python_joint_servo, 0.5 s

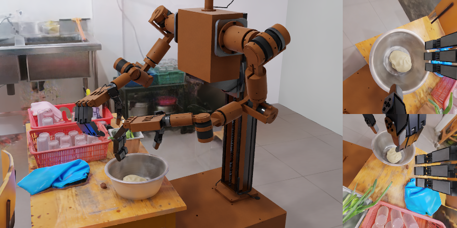R joints 131 -88 -128 -86 1 47 41, 521 2 259, -48 27 -84, -71 44 55, 60, tips -133 -47 136, -161 -117 132, -138 -145 131, -115 -172 118. L joints -63 -110 -98 113 -70 -53 -83, 410 133 177, -23 14 -96, 97 16 -21, 97, tips -133 45 139, -191 157 121, -164 185 121, -135 209 109. Torso joints 556. Base. Camera 1056 1576 913, -44 -83 -34, -88 47 0
right.servo_j([2.285, -1.528, -2.239, -1.501, 0.019, 0.828, 0.713])
right.gripper.move(0.060)
right.move_thumb(-0.133, -0.047, 0.136)
right.move_index(-0.161, -0.117, 0.132)
right.move_middle(-0.138, -0.145, 0.131)
right.move_ring(-0.115, -0.172, 0.118)
left.servo_j([-1.099, -1.912, -1.717, 1.980, -1.214, -0.923, -1.444])
left.gripper.move(0.097)
left.move_thumb(-0.133, 0.045, 0.139)
left.move_index(-0.191, 0.157, 0.121)
left.move_middle(-0.164, 0.185, 0.121)
left.move_ring(-0.135, 0.209, 0.109)
torso.move(0.556)
base.move(0.000, 0.000, 0.000)

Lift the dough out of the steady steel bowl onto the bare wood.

right.servo_j([2.642, -1.478, -2.502, -1.044, 0.614, 0.531, 0.463])
right.gripper.move(0.054)
right.move_thumb(-0.133, -0.048, 0.135)
right.move_index(-0.155, -0.112, 0.132)
right.move_middle(-0.131, -0.140, 0.131)
right.move_ring(-0.109, -0.167, 0.118)
left.servo_j([-1.216, -1.770, -1.661, 1.867, -1.178, -0.861, -1.581])
left.move_middle(-0.165, 0.186, 0.120)
left.move_ring(-0.136, 0.210, 0.109)
